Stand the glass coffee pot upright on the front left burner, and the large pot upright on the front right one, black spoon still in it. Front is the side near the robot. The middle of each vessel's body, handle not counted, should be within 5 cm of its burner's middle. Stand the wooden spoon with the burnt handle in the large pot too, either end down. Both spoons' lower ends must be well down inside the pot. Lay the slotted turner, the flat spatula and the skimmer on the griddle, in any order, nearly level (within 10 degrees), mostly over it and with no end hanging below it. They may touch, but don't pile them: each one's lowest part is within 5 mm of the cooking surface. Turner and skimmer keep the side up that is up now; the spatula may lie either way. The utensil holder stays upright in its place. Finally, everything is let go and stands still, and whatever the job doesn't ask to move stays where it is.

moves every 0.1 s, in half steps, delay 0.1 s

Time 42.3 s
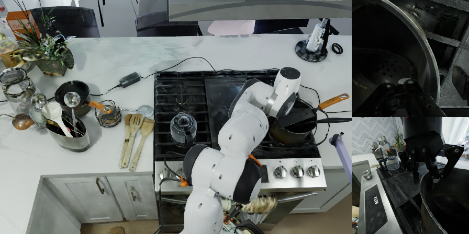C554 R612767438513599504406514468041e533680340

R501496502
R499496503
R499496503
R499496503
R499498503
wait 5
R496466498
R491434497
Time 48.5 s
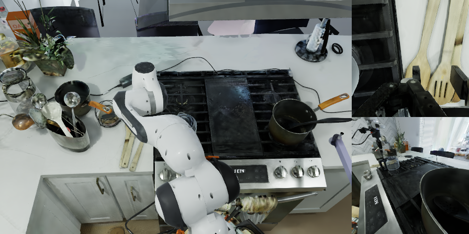C554 R465762434490600501401490505037e516675323

R431558507502508511500
R439562506502508511500
R447562503502508511500
R457552500501508509500
R466546496501506509500
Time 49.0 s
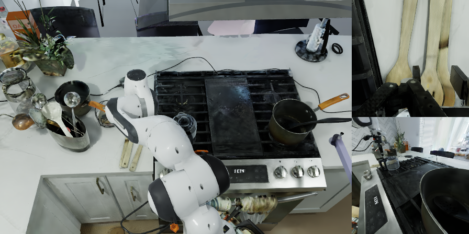C554 R455772435488599501401488509037e511677328

R472538494501506509500
R477534494501504509500
R480530494503504508500
R480528494503504508500
R480526494503504508500
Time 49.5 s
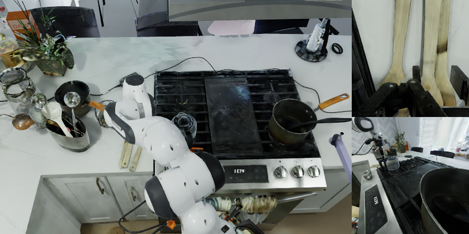C554 R453779436487599501401487511037e509678330

R481524493501504509500
R481524493501504509500
R484520494503504508500
R485514495503502508500
R487510494503502508500
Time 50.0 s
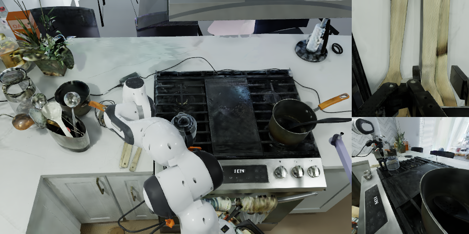C554 R451782436486599501402486512037e508678331

R487506494503502508500
R488506493503502508500
R488506493502502506500
R492504491
R496502493
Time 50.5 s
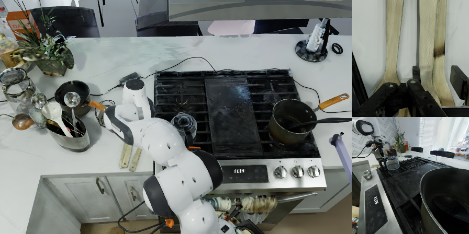C554 R450783435484599502402484513037e508678331

R499498496
R503496498
R506494498
R503494498
R503496498
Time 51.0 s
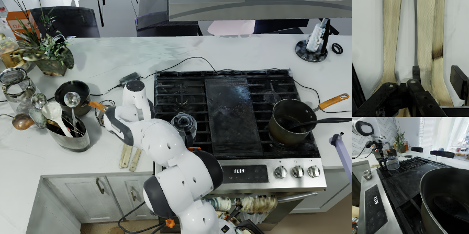C554 R450783435483599502402483514037e508678331

hold
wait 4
R500506500
R498512501
R498518501500498500500
R497522502
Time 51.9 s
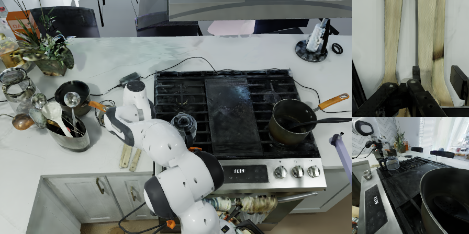C554 R450783434483599502402483514037e508678330

R496524505
R496526508
R494528509503496501500
R495530511
R495530511
